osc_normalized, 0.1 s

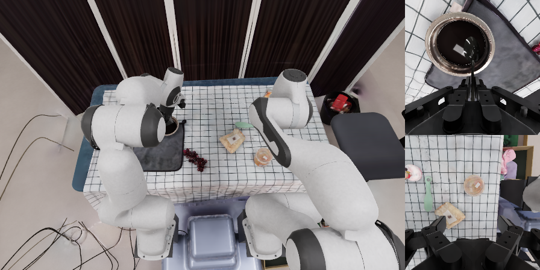R 327 -248 301, -1 1 -100, -100 -2 1, 85. L 483 236 108, -28 30 -91, -78 -62 4, 8. Camera -141 20 1128, 48 0 -88, -1 -100 -1

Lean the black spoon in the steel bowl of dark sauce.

[0.000, 0.000, 0.000, 0.000, 0.000, 0.000, -1.00, 0.000, -0.003, 0.001, 0.000, 0.000, 0.000, 1.00]
